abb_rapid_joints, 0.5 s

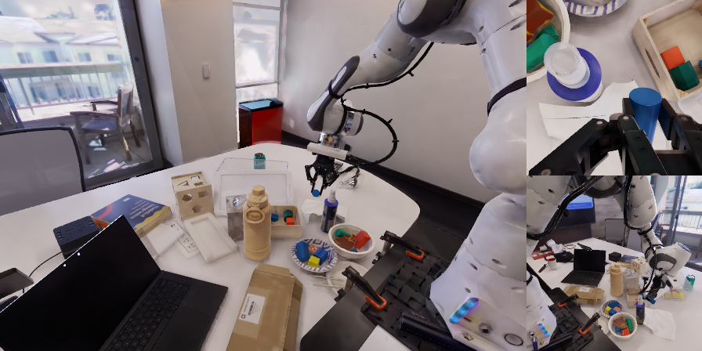R joints -33 41 7 -110 15 136 27, 521 -192 148, -9 35 -93, 92 38 6, 29. Camera 44 530 667, 65 -60 -48, -67 -74 1
MoveAbsJ [-32.9,41.0,7.3,-109.8,14.9,136.0,27.1], vmax, fine, tool0;
g_MoveTo 28.5;

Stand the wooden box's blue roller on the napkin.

MoveAbsJ [-47.9,54.5,8.5,-91.5,24.1,111.2,21.5], vmax, fine, tool0;
g_MoveTo 0.0;
